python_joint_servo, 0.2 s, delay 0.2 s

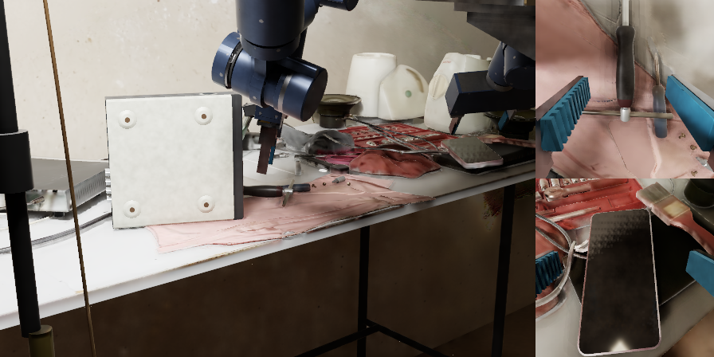R joints 101 -92 24 110 -44 -119 -105, 332 -335 85, 60 -44 -67, -54 -84 7, 91. L joints -124 -114 150 -74 -10 114 -108, 423 113 67, 13 12 -98, 68 -73 0, 57. Camera -616 924 394, 76 -60 -26, -62 -79 0
right.servo_j([1.756, -1.606, 0.416, 1.923, -0.771, -2.077, -1.836])
right.gripper.move(0.091)
left.servo_j([-2.163, -1.994, 2.626, -1.299, -0.171, 1.984, -1.883])
left.gripper.move(0.057)

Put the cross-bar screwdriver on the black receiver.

right.gripper.move(0.092)
left.servo_j([-2.130, -1.968, 2.641, -1.274, -0.156, 1.920, -1.876])
left.gripper.move(0.034)
